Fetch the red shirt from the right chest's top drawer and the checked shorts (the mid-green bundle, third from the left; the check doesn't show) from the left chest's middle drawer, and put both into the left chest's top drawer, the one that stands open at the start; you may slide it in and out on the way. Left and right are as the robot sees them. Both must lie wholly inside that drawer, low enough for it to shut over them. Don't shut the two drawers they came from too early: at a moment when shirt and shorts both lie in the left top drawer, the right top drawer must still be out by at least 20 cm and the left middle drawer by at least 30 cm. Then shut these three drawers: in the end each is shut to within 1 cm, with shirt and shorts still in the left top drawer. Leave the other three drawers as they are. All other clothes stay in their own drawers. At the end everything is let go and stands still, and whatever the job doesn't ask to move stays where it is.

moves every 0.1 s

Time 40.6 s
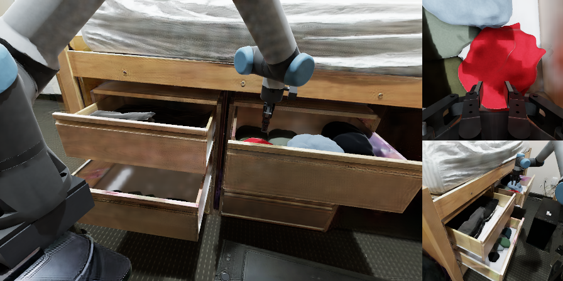C530 R557595430501600507465507407030

R515575515495499501500
R506537507
R501510502
hold
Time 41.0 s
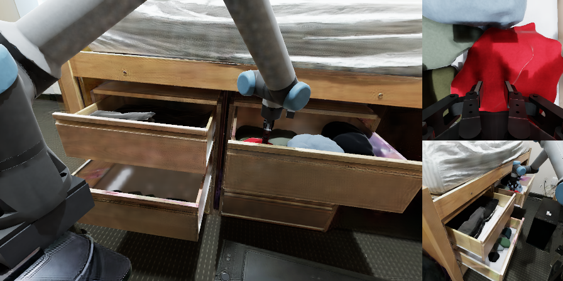C530 R560609433500600504465504406030

hold
hold
hold
hold
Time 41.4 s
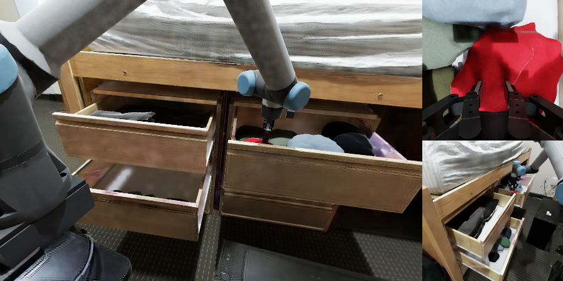C530 R560609433500600504465504406030

hold
hold
hold
hold
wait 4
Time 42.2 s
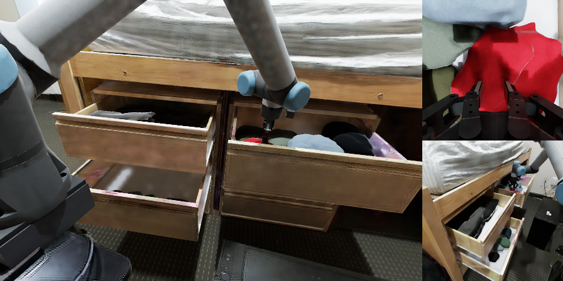C530 R560609433500600504465504406030

hold
hold
hold
hold
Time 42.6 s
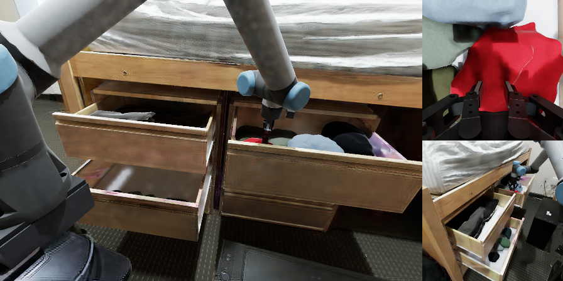C530 R560609433500600504465504406030

hold
hold
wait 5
R500501500
R500502500
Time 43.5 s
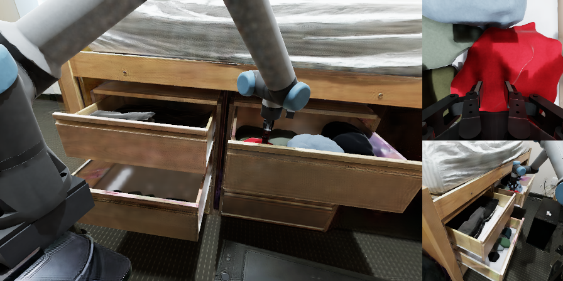C530 R560609433500600504465504406030

R500503500
R500502500
R500502500
R501502500
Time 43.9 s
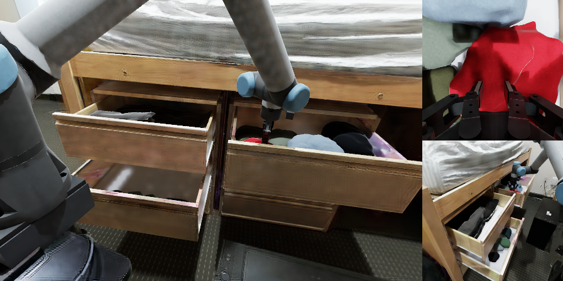C530 R560610433500600504465504406030

R501503500
R501503500
R500500500
R500500500
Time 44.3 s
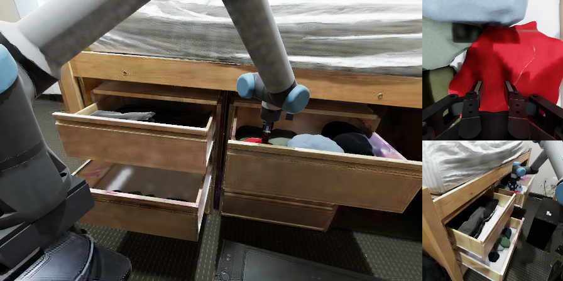C530 R560611433500600504465504406030

R500499500
R501498500
R501497500
R501496500
R502495500
R502495501
R502496501
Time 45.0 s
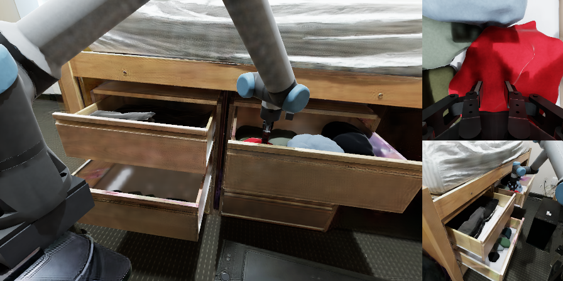C530 R559611433500600503465503406030

R502496501500500500493
R502497500500500500493
R502497500500500500485
R501499500500500499492
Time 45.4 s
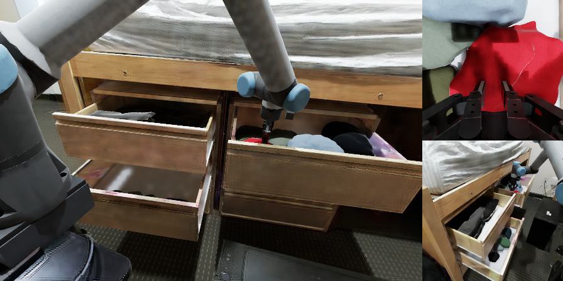C530 R560610433500600503465503406019

R501499500500500499485
R501500500500500500492
R501500500500500500485
R501500500500500500490
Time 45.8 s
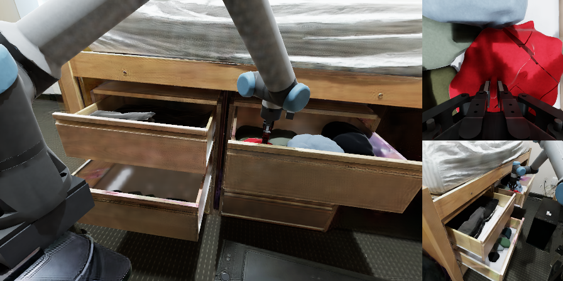C530 R560610433500600503465503406010

R501501500500500500490
R500501500500500500490
hold
hold
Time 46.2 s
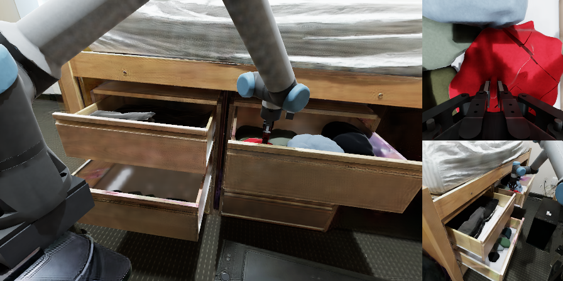C530 R560610433501600503465503406010

hold
hold
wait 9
R500495500
R500491500
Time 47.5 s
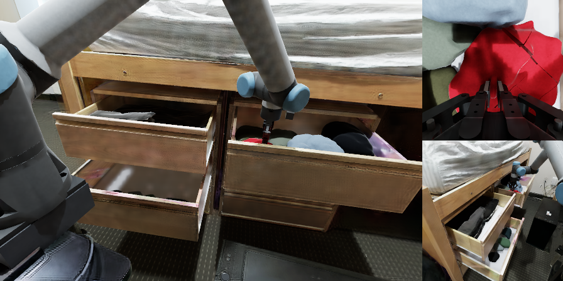C530 R560610433500600503465503406010

R500478500
R500467500
R496450497502506500490
R491441494504512500490
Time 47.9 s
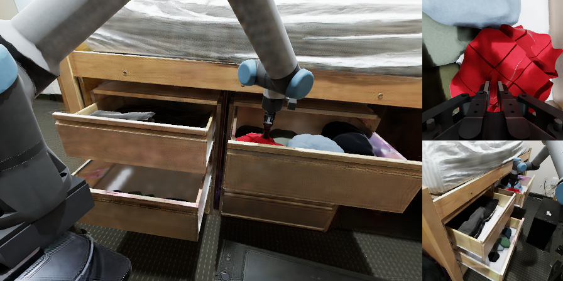C530 R559598432500600504462504408010

R481436491505518500490
R476438492505519500490
R469442492505521501490
R468445494505521501490
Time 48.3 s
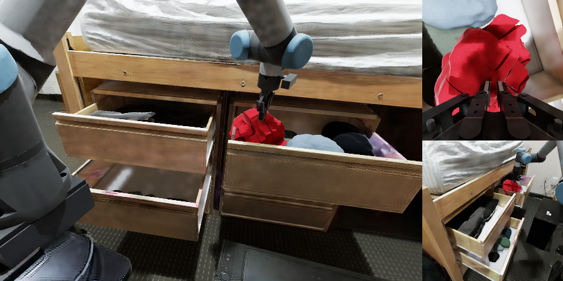C530 R550578429501600510441509420010

R466448494504522502490
R466450496504522502490
R465454497504522502490
R465456498504521502490
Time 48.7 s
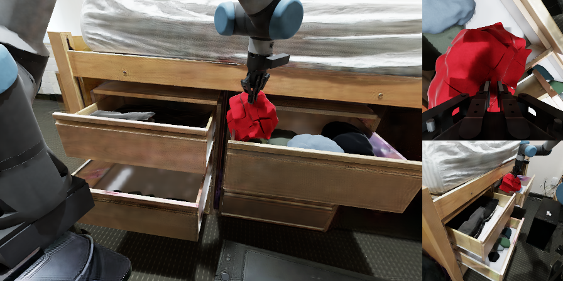C530 R538562428502599514421510440010

R466457498504521502490
R466457498504521503490
R478472500502514502490
R489486501501506501490
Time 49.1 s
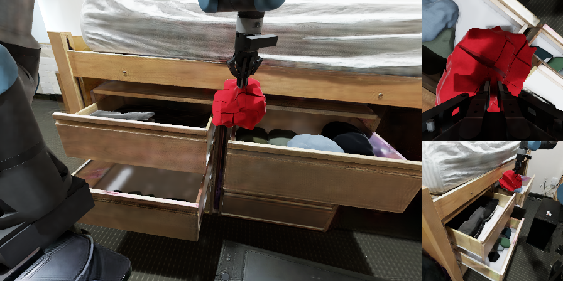C530 R528550428503599517409509459010

R498497501
R499497500
R499497501
R499497501
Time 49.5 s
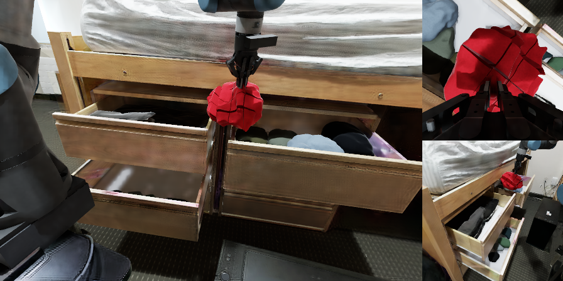C530 R528550428503599517409509459010

R499497500
R500498500
hold
hold
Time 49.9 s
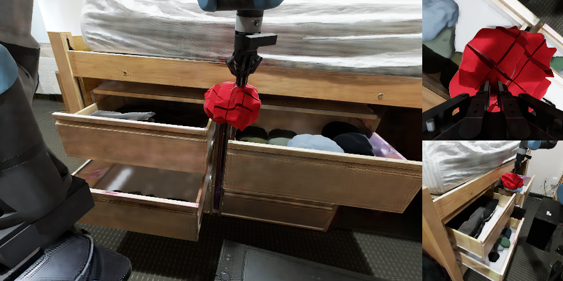C530 R528549428503599517410510459009

hold
hold
hold
R499500500
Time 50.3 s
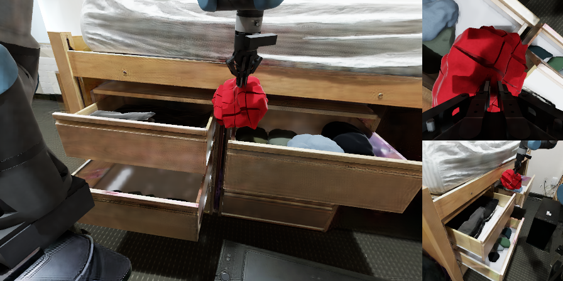C530 R528549428503599517410510459009

R496501502500502500490
R492502505500505501490
R487502509500509501490
R482503511500511502490
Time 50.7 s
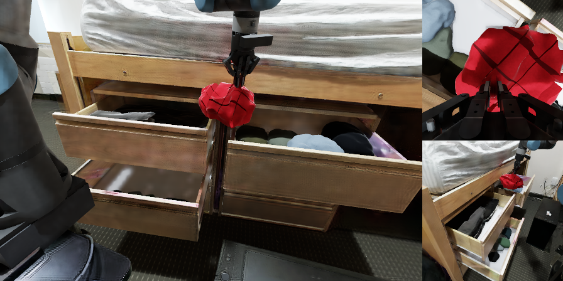C530 R525550430503599517407509465009

R478504513500514502490
R474505515501515503490
R471505516501518503490
R468505517501519503490
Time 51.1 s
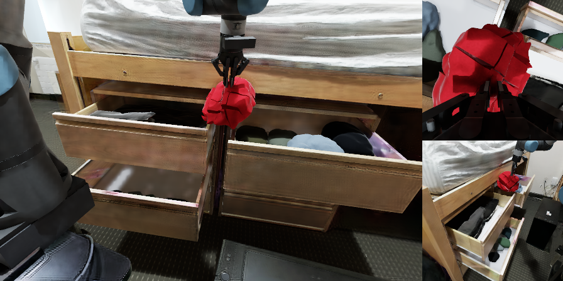C530 R516552435503598517401505485009

R466505517501520503490
R464505517501521503490
R462505517501522504490
R461505516501522504490
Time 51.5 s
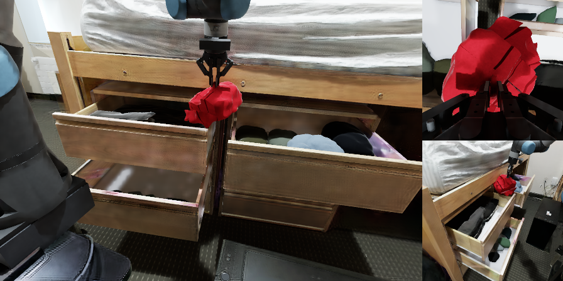C530 R504554442503598518401501511009

R461505515501522504490
R461505513501522503490
R462505512501522503490
R463505511501521504490
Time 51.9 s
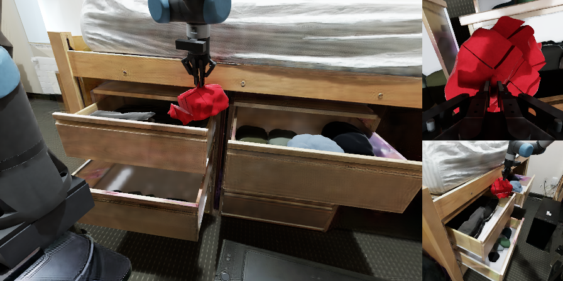C530 R490556447503598518408496538009

R464505510501520504490
R466504508501519504490
R469504506500517503490
R473503505500515502490
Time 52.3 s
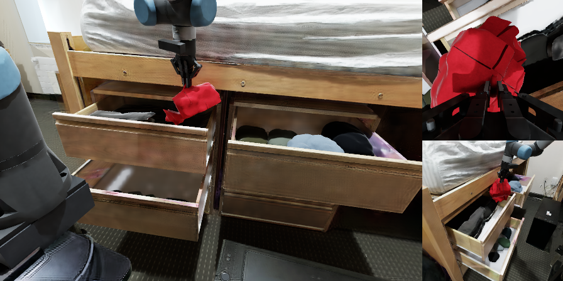C530 R479557450503598518419492558009

R477503504500513502490
R481503503501510502490
R486502502501508502490
R490501501501504500490
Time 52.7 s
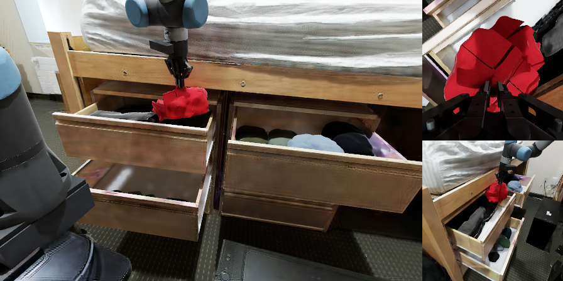C530 R473558452503598519427489568009

R495500500
R498500500
hold
hold
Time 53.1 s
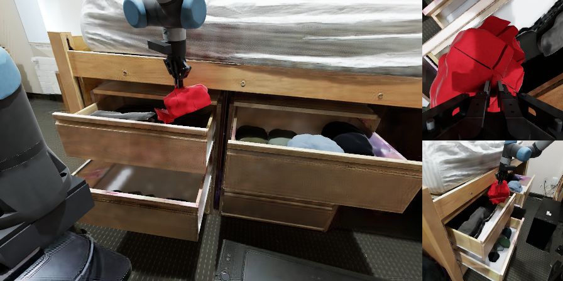C530 R472558452503598519428489568009

hold
hold
hold
R500509501500501501490
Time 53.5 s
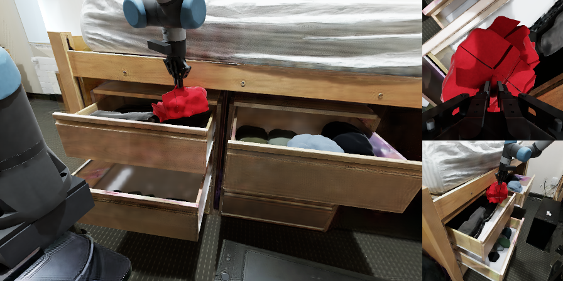C530 R472558452504598519428489568009

R502534503500503501490
R502564503500506501490
R501584500500508501490
R498581495499508502490
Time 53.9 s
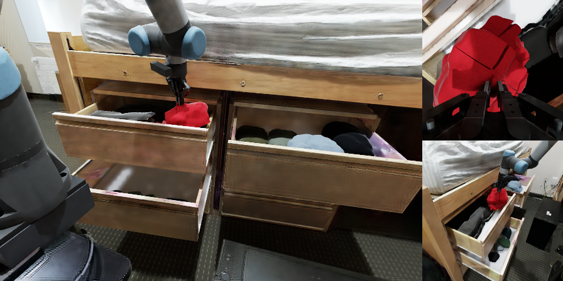C530 R472579453504598519433488573009

R497559494499505502490
R498530495
R499510498
R499503499
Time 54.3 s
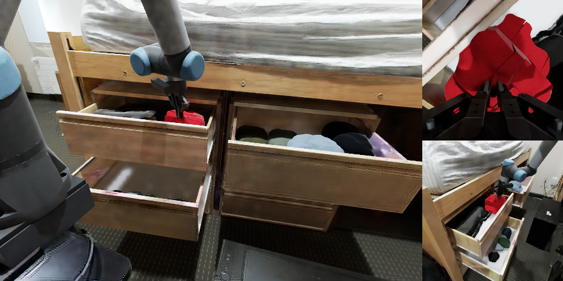C530 R472590452504598519435488575009

R499503499
R500503499
R500503499
R500502499
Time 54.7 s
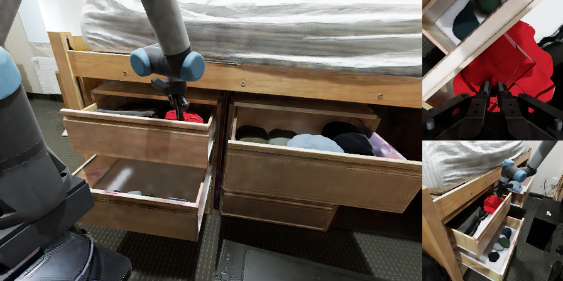C530 R472590452503598519435488575009

hold
hold
R500501500500500500521
R500500500500500500521
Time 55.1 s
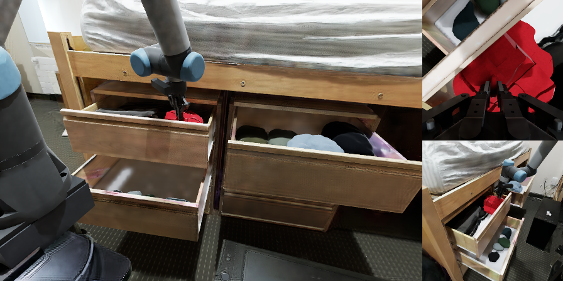C530 R472591452503598519435488575014

R500500500500500500521
R500500500500500500512
hold
hold
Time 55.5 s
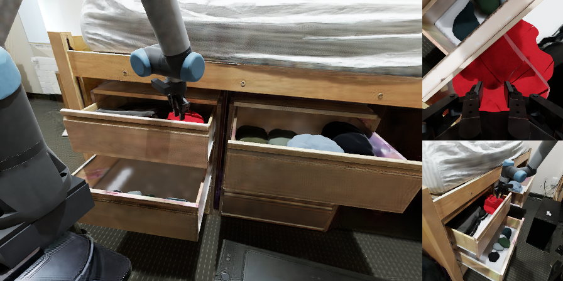C530 R472591451503598519435488575031

hold
hold
hold
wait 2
R499489495501498499500
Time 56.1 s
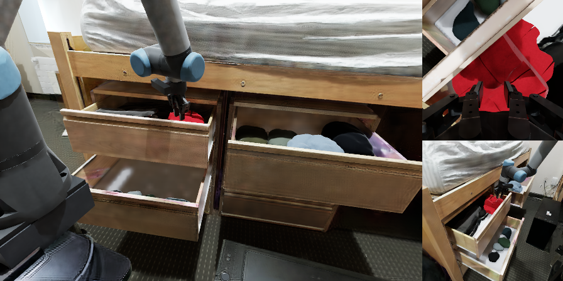C530 R471590451503598519435488575031

R497479490501496499500
R492467476502491498500
R489463466502488497500
R486462456502484496500
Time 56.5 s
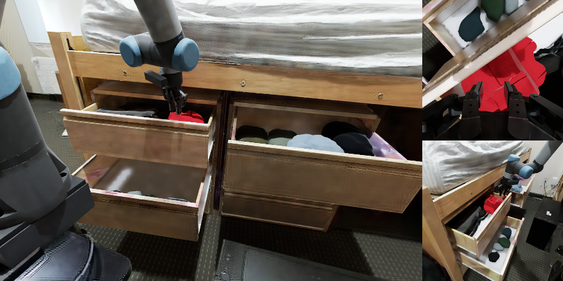C530 R468580442504598521427488567031

R486464455501483496500
R486466453500483496500
R486466453500483496500
R485467453501483496500
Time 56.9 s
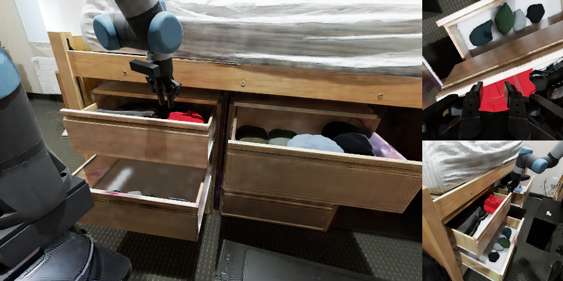C530 R462568426504597522414492550031

R485467453501483496500
R485467453501483496500
R486466453501483495500
R491478470501489497500
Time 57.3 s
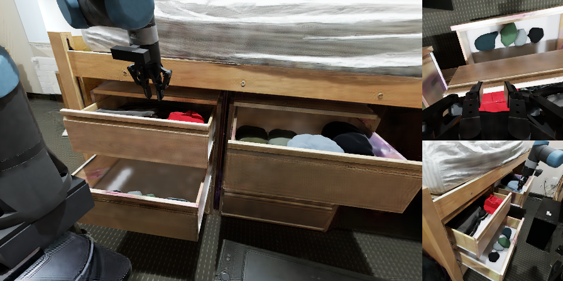C530 R457556410504597524405497531031

R496490487500495499500
hold
hold
hold
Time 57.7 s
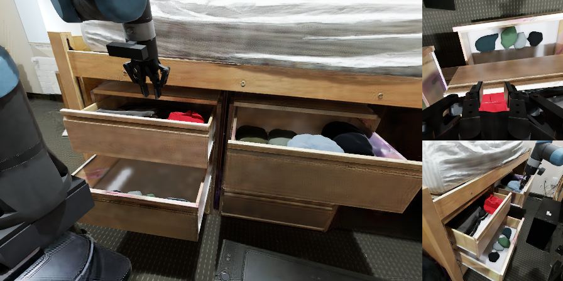C530 R456555408504597524404497529031

hold
R500503502
R499510508
R497520517500499499500
R493532526500497499500
R489542531500496498500
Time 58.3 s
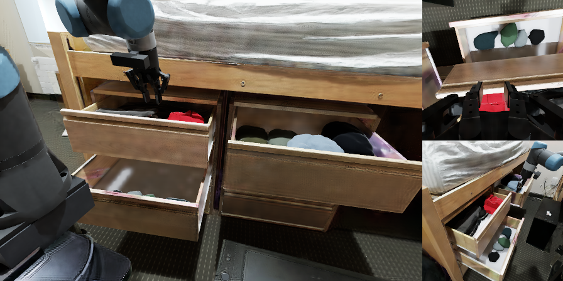C530 R455563414504597524404498527031

R483552533500496499500
R477558532500496499500
R472562528501496499500
R468562522501496499500
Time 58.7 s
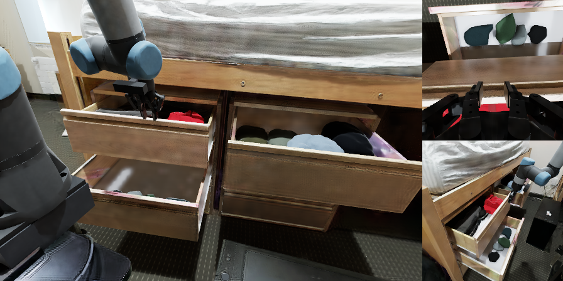C530 R447584426504597525402499522031

R467560515501496499500
R469552509500497499500
R474541505500497499500
R483526502
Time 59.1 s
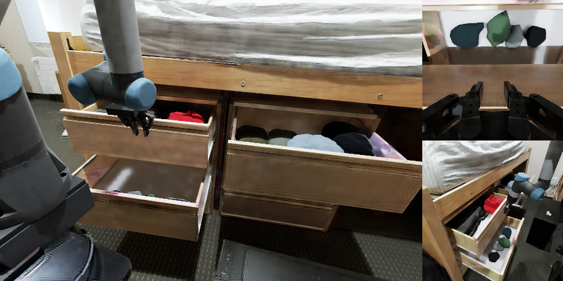C530 R437601429504597525402500518031

R492512501
R498503500
hold
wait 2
R501500506
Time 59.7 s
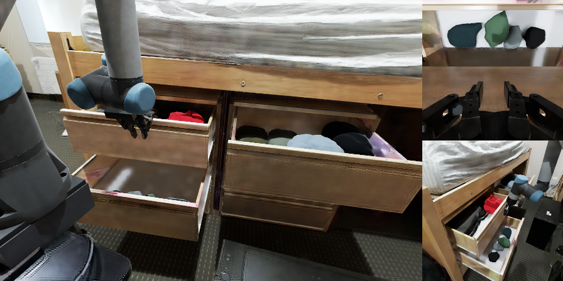C530 R436603429504597525401500517031

R502500512
R501500511
R500500507
R500501505
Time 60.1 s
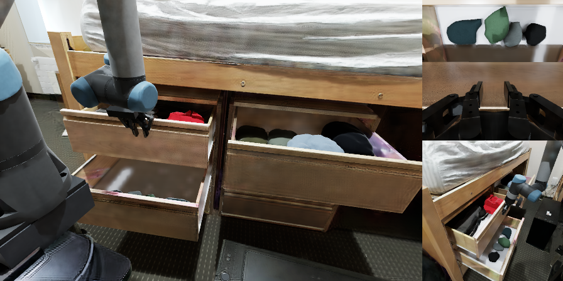C530 R436603433505597525401500517031

R501501508
R501501508
R501500508
R501500508
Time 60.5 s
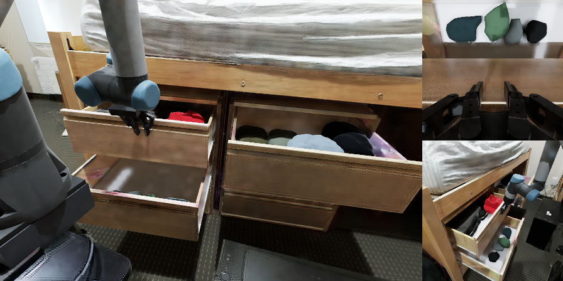C530 R437603436505597525401500517031

R501500511
R502500514
R502501514
R502501512
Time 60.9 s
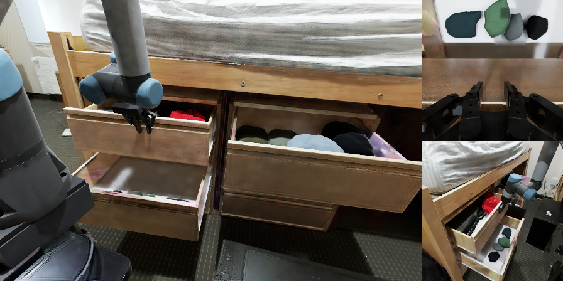C530 R438603440505597525401500517031

R501501511
R498488487495500501500
R494476463490500501500
R495477464492500501500
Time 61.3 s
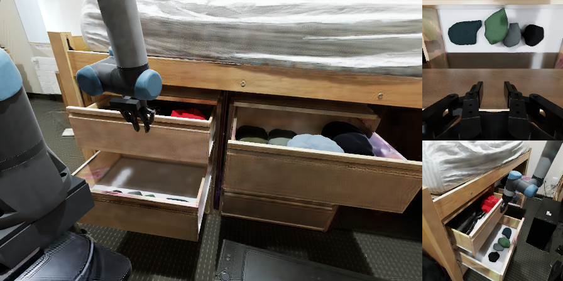C530 R436598434503598519401500517031

R498490485497500500500
R501500499
hold
hold
R501509498498500500500
